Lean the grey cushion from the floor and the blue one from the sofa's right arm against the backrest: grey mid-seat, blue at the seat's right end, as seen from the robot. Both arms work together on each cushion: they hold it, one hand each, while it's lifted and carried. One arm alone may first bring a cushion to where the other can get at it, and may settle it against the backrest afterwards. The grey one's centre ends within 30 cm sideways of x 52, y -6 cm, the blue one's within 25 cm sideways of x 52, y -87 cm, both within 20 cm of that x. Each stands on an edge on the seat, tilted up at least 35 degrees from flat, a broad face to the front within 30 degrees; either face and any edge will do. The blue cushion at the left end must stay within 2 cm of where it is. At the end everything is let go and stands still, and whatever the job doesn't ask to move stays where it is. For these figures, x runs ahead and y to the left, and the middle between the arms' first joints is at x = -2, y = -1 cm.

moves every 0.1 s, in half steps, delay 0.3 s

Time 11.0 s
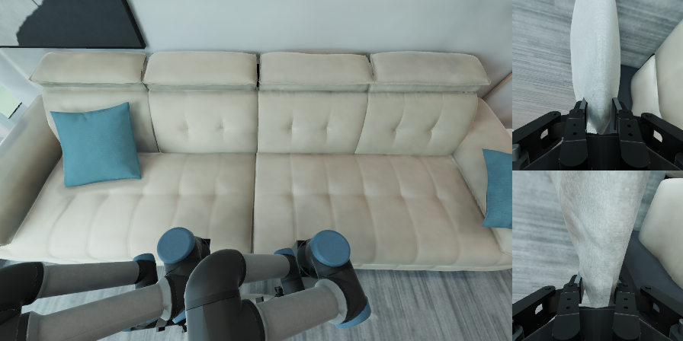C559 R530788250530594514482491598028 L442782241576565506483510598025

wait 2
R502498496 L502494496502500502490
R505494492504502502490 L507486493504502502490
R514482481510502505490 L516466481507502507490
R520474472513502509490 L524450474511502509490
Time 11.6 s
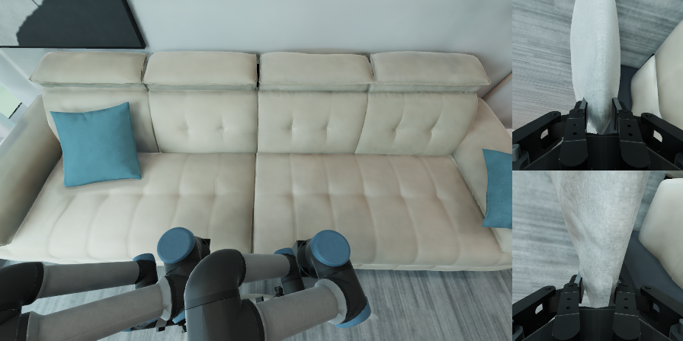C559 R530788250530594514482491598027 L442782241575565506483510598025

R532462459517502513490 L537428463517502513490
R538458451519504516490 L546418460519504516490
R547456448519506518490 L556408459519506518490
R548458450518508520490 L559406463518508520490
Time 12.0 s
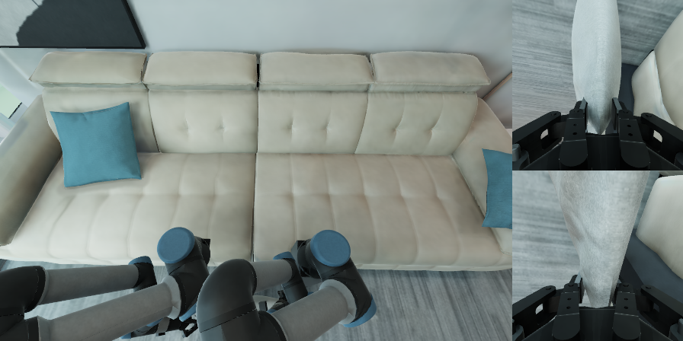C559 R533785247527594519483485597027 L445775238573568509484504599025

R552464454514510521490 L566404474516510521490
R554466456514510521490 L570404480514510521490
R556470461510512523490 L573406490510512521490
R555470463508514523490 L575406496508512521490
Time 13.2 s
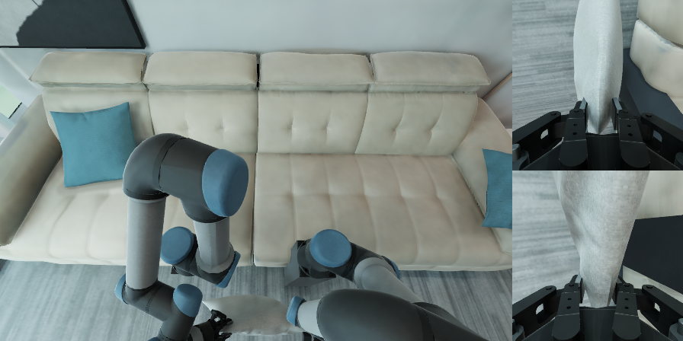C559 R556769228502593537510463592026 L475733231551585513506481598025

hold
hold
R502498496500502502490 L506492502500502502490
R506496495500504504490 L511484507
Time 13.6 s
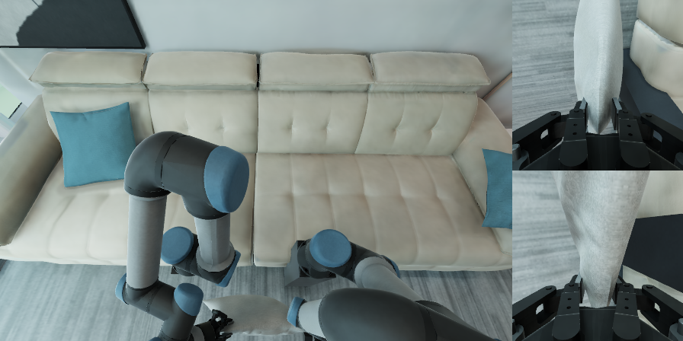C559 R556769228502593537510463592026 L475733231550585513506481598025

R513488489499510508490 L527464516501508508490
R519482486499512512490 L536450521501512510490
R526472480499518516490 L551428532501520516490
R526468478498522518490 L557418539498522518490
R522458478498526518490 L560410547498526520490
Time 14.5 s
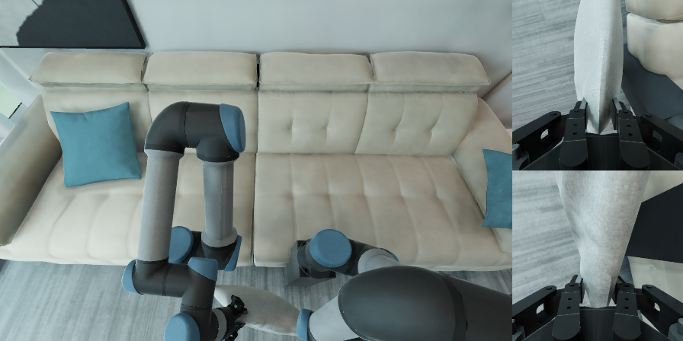C559 R562761223495593536531467589026 L488714240540592506525483595025

R488434497491528511490 L532414573493528511490
R480430502491528509490 L526418576491528509490
R473428506491528507490 L520420576491526507490
R467424511492526503490 L513422579492526505490
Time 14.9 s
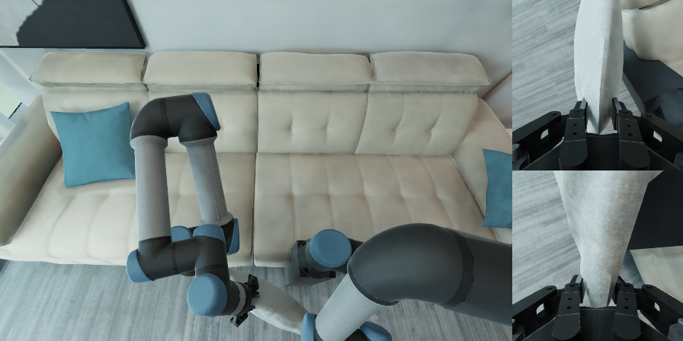C559 R562751222493594534548473583026 L497698252532595496542489590025

R461422515492526503490 L507422581492526505490
R452420522490526503490 L499426586490526503490
R447418528490526503490 L495428588490524503490
R443418537490522501490 L486432589490522501490
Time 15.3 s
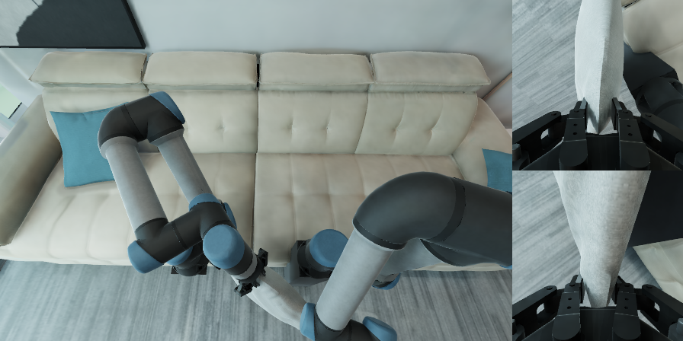C559 R557737223494595530563480575025 L500684266526596487557496582025

R442418541492520499490 L480432589490520499490
R438418549492518497490 L472438590490518497490
R435418553492518497490 L468440592490516497490
R437420559490514495490 L460444593492514497490
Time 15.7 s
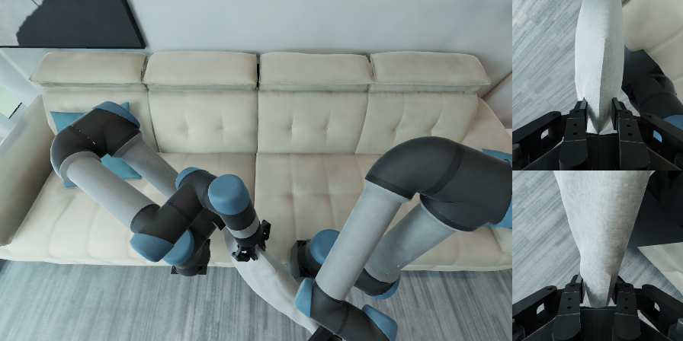C559 R548723228497597525573485566025 L499672282522595477569502573025

R436422563490512495490 L456446591492512495490
R440424567491508493490 L450452590493508493490
R440428571493508493490 L448454592493506493490
R443430577493504493490 L442458593491504493490
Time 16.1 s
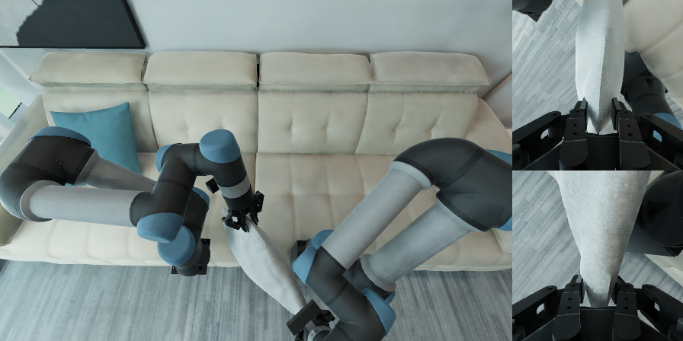C559 R537708238502598520579487559025 L492661299521593470576504565025

R445432582493502493490 L440460595491502491490
R448436588493498491490 L436468597491498489490
R450438592493498489490 L433470601493498489490
R455442601493496489490 L433478605493496489490
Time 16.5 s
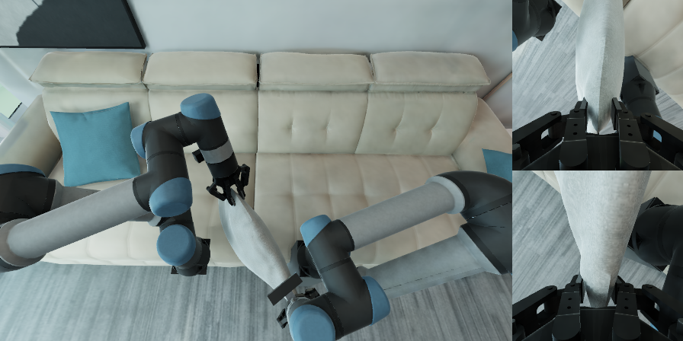C559 R526695251507599515581486557025 L482653316524591465578504562025

R461446607491494489490 L433482609491494489490
R468454614491492489490 L434492611489490489490
R470458618489490489490 L434498613489490489490
R477464625489488489490 L438506615489488489490
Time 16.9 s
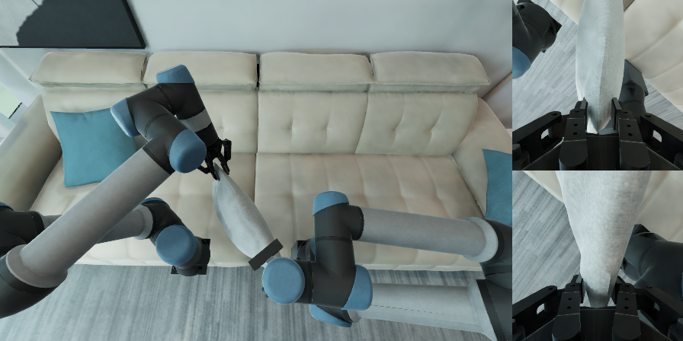C559 R518684268513599511579484559025 L470648335530587461577502563024

R481466629487486489490 L440510615489486491490
R489472634487486489490 L444516614487484491490
R493476634487484491490 L448520612487482491490
R498482636487482493490 L453526608487482491490
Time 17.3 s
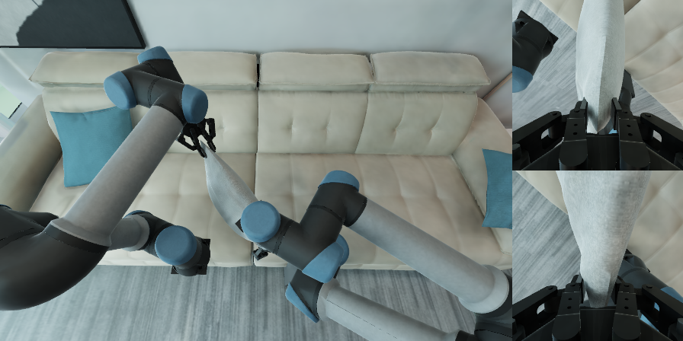C559 R512676290518598505574483566024 L458648355539582458573501568024

R500484637487482493490 L457528605487480493490
R504488639484482495490 L461530601486480495490
R506492639484480495490 L465530599484480495490
R510496641484480497490 L472530596484480497490
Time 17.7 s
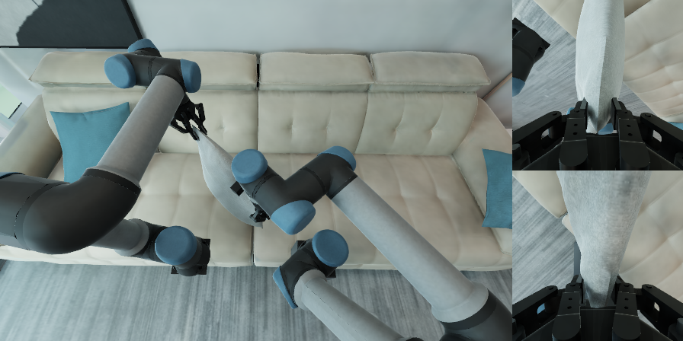C559 R511672314523597500565485574024 L449652375548576456565503576024

R510498639486480497490 L474532594484480497490
R512500640486480497490 L478532590486480497490
R512502642488480499490 L480534589486480497490
R514508642488480499490 L483534585486478497490
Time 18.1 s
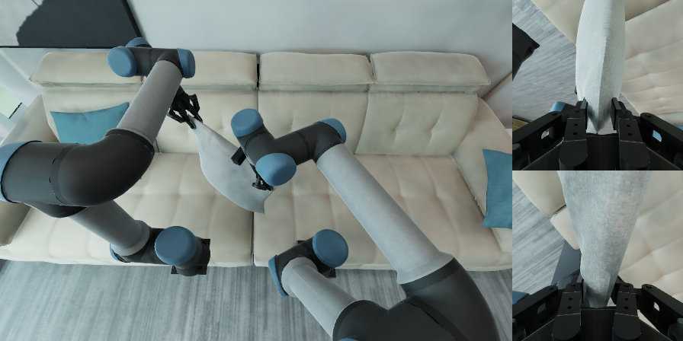C559 R512670339527596493555491583024 L442657393555571456555509583024

R514510642488480501490 L485534583484478499490
R514514642488480501490 L489534581484478499490
R514514642488480501490 L493534582486480499490
R514520642490480501490 L495536580486480499490
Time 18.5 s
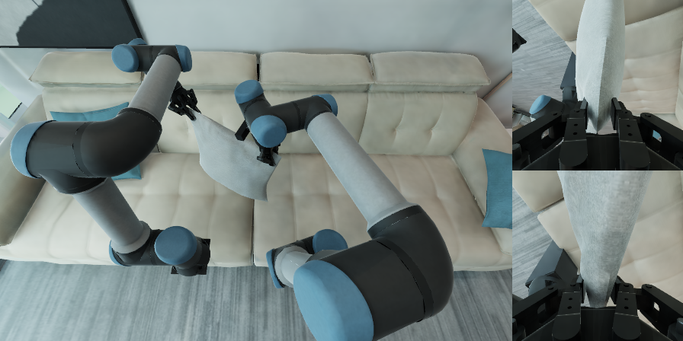C559 R515671363530595488544498590024 L438663409562567458544515588024

R512522642490480501490 L497538578486480499490
R512526642490480501490 L500538576486480499490
R512528642490480501490 L502540576488480499490
R511532635490480503490 L504538575488480499490
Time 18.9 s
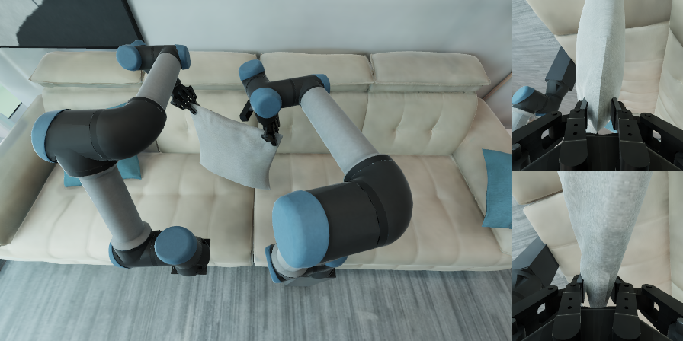C559 R518674388531594484532505595023 L436670424567563461533523592024

R509534633492482503490 L506540573488480499490
R507532613494484503490 L509534561490484499490
R504530597496488502490 L510530551492488499490
R501522564496492502490 L511520533494492499490
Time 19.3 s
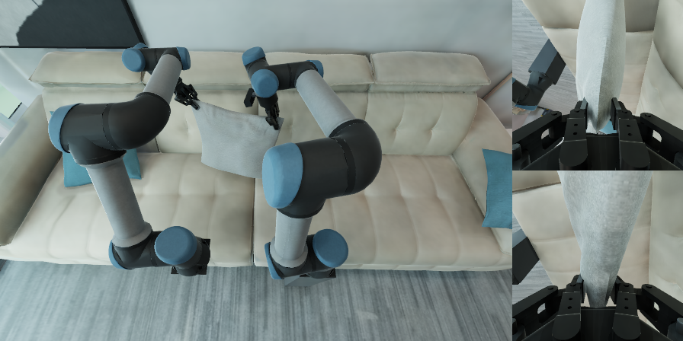C559 R521679412533592482519512597023 L434677438571561465521529593024

R496516546498494502490 L510514523496494500490
R494508520 L511506509
R493504511 L512504505
R494502503 L512502501
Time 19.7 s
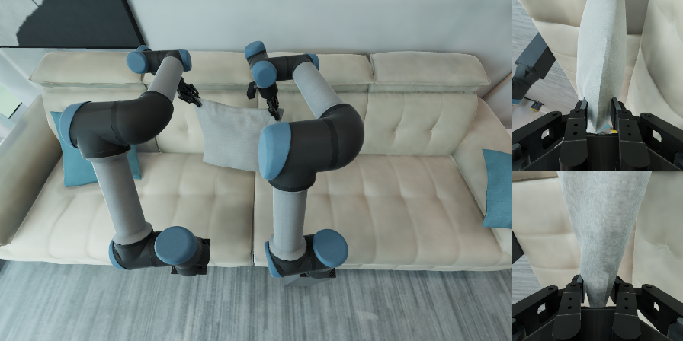C559 R523684428535592481512516598023 L434681446573560468513533593024

R494502503 L512502501
R494504503 L512502501
R494502503 L512502501
R494502503 L512502501
R494502503 L512500501
R494504503 L512502501
R494504503 L512502501
R494504501 L512502501
R494504501 L512502501
R494504501 L512502501
R494502503 L512502501
R494502503 L512500501
R495504510 L512502505496498498490
R494506518498498504490 L511504509
R499512540494494503490 L512510521492494499490
R501516558490490505490 L513512531490492501490
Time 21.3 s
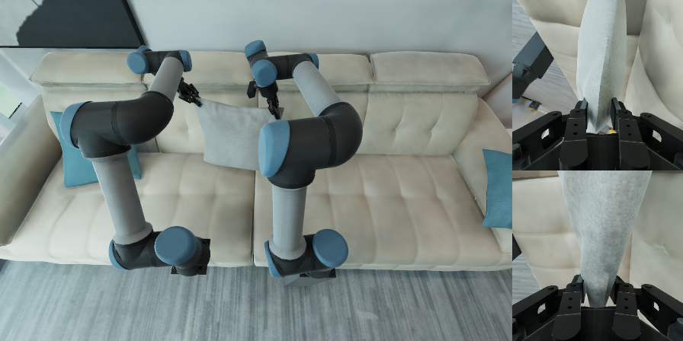C559 R523684429535592481511516598023 L434682447574560469512533593024

R503524579488488505490 L517518542486488501490
R505528585488488505490 L518520548486488501490
R505536589488488503490 L520530550486488501490
R505540587490488503490 L520534550486488501490
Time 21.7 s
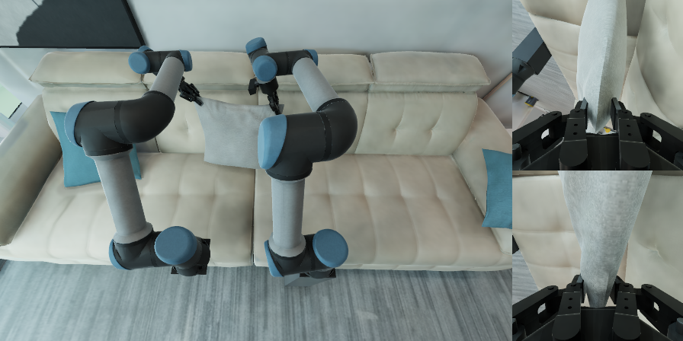C559 R524685437534591479507520598023 L435684451574559470508537592024

R505544581490488503490 L520540546488490499490
R506544577490490503490 L522540546490490499490
R503538558492492501490 L521532536492494499490
R502530544494494501490 L520524526494494499490
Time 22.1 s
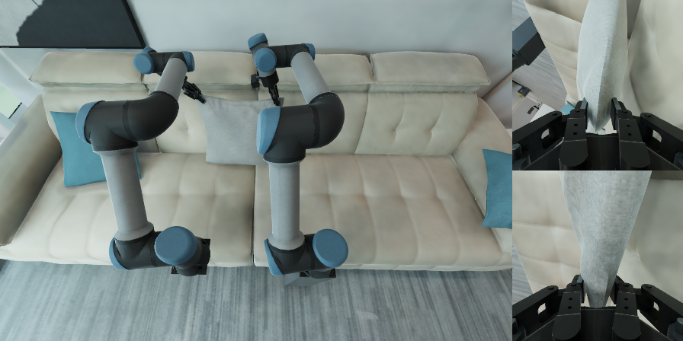C559 R526691452535590475499527596023 L436689460576558471500545590024

R498520522 L519514514
R497514514 L517510509
R496510504 L516506505
R496508504 L516504503
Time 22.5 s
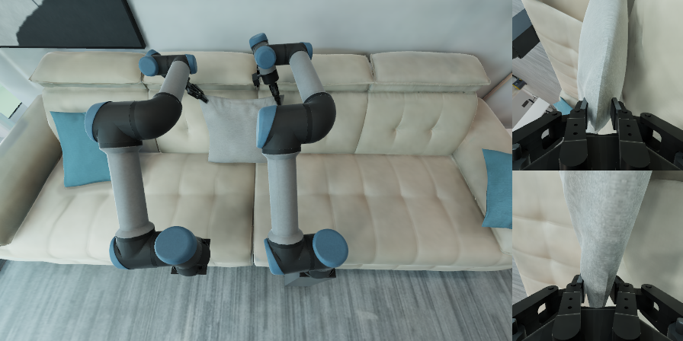C559 R527696462536589472494532595023 L437694466577557472496548588024

R496508502 L514504501
R494508501 L514504501
R494506499 L514504501
R494506499 L514504501
